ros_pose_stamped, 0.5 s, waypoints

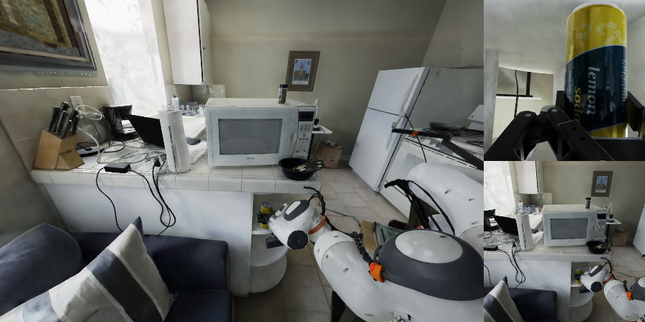R 561 -97 -212, 59 -68 -43, 75 66 -1, 58. Camera 322 585 403, 45 -79 -41, -87 -50 1
pose: {position: {x: 0.5607, y: -0.0968, z: -0.2118}, orientation: {x: 0.346, y: 0.771, z: -0.226, w: 0.485}}
gripper: {position: 0.0581}

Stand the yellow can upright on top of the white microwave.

pose: {position: {x: 0.5229, y: -0.0141, z: -0.1787}, orientation: {x: 0.352, y: 0.768, z: -0.232, w: 0.482}}
gripper: {position: 0.0182}
